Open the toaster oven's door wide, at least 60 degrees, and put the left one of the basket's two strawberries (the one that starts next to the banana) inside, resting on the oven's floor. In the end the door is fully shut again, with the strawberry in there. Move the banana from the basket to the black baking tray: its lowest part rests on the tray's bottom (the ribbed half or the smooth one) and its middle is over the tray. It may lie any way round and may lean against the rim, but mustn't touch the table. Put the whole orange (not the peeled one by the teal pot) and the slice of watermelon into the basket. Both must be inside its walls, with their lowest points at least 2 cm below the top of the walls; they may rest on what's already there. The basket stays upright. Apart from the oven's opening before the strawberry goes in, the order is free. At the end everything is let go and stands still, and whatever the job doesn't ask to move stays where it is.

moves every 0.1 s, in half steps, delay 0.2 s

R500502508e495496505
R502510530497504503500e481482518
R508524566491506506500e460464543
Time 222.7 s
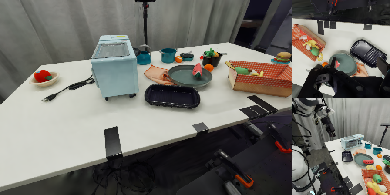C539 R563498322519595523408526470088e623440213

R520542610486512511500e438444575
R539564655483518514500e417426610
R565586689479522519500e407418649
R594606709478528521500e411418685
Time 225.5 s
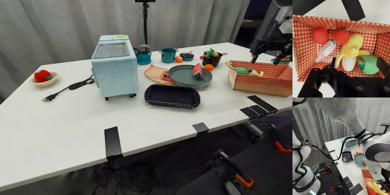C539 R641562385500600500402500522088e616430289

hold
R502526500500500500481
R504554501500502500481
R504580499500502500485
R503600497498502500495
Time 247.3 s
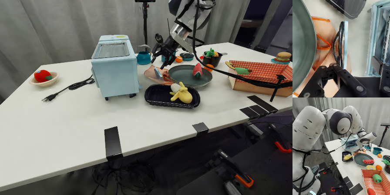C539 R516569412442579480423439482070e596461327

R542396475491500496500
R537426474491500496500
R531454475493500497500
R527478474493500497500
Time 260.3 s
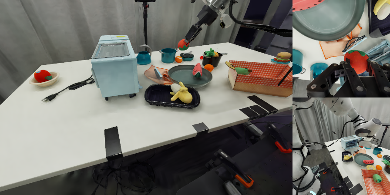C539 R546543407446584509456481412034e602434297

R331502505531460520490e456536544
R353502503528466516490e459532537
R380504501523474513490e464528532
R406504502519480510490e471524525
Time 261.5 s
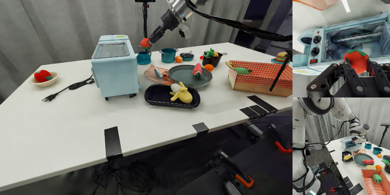C539 R503540404427569504494499400034e593441306

R495510505
R497506505
hold
hold
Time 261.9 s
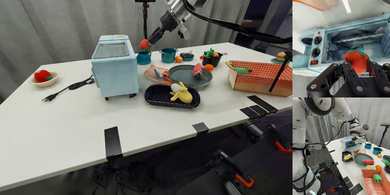C539 R502541405428569505493500400034e592441307

R502496500
hold
R502498498
R501498496
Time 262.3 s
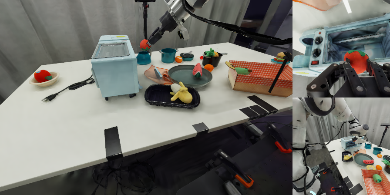C539 R502541406428569505493500400034e591442307

R501498496
R501498496
R501498496
R501498496
R493528497
R485556497
R481572498
R465586501
R450588505
R443574510
R430566515
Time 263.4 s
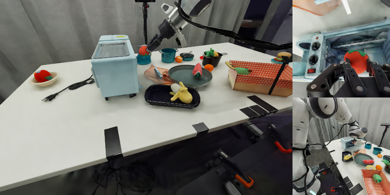C539 R500550404428570505493499400034e590445310

R420562519
R423554521
R419556522
R417558522
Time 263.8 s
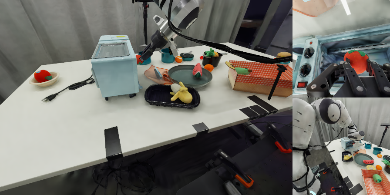C539 R489561404429570504494500400034e584452316

R423552523
R435550522
R449544521
R463540520
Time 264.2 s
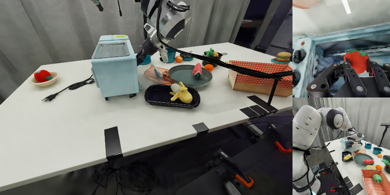C539 R479568404428570504495500400034e579459320

R471538518
R479526517498504500533
R484516514498504500533
R490508512500504500533
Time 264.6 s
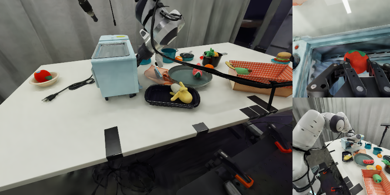C539 R475573405428569504494500400034e576464322

R492504510500504500525
R494504509498504498515
R493504508498502498506
R495506507
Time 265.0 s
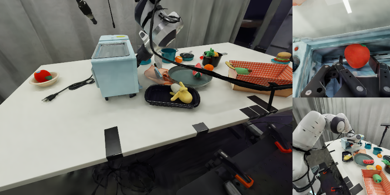C539 R474574406428569505494500400067e575466322

R499506504
R500506502
hold
hold
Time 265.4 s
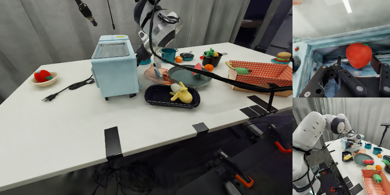C539 R474574406428569505493500400067e575467323

hold
hold
R535470499
R567440498
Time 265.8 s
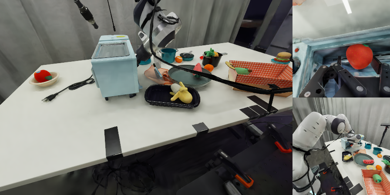C539 R474575407429570505493500400067e575467323

R594444509500498500460
R611454513500494498460
R613474513498490498460
R607496514497486497460
R602508517497486497460
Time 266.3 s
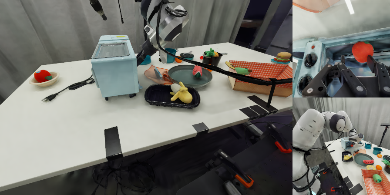C539 R483569412429570507491501400048e580463323

R594512519497484497466
R589512524500484498477
R586510531500484498486
R584512537500486500500
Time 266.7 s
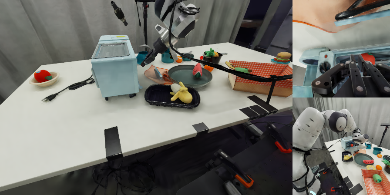C539 R498570417431572504494500400008e585462324

R583514542500486500500
R581518544500486500500
R579518544498486502500
R575524545498484502500
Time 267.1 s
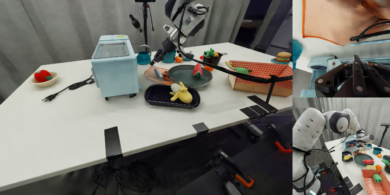C539 R513573424433574501498500400000e590465327

R572530548498484502500
R558530543500486502500
R518538527500488502500
R482544512501490504500
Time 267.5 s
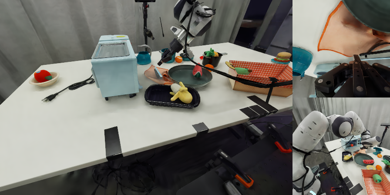C539 R524577432434575498502500400000e593470331

R453548500501490504500
R440548495501492504500
R444532496501492504500
R453516500503496503500
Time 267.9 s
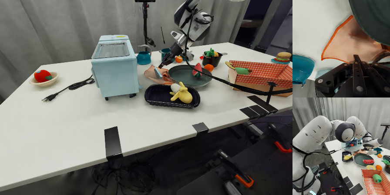C539 R523583433434575497504499400000e592476334

R466490505
R475472505
R482454504
R488444501
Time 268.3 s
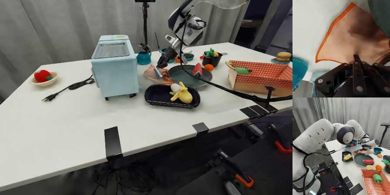C539 R516586432434575496506500400000e589480335

R487426495
R484410491
R472398484
R464394475
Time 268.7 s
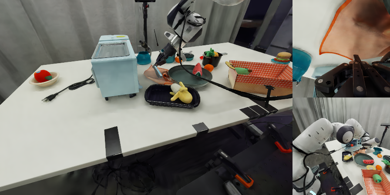C539 R514580434434575498505501400000e589478334

R456398466496496501500
R451404461494494501500
R446414458494494501500
R444422459494494499500
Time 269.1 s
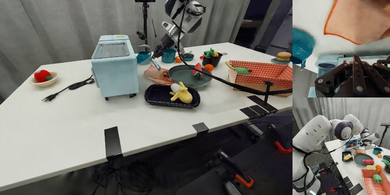C539 R509569435433574499504502400000e588474332

R438432458494496499500
R434438459494496499500
R432446461496496501500
R433454465496496501500
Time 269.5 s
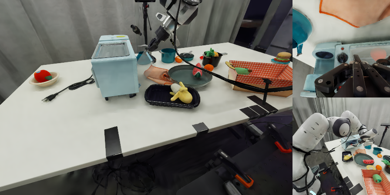C539 R499558432433575498505502400000e584470329

R442464469
R452472476
R461478480
R464482483
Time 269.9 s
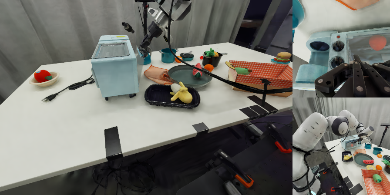C539 R490554429433574497505501400000e581469327

R464484485
R463486488
R474490491
R483494496
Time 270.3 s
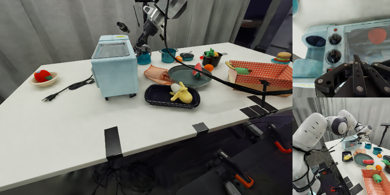C539 R484551426433574496506500400000e579469326

R513484501
R538474506
R559466508
R560466503
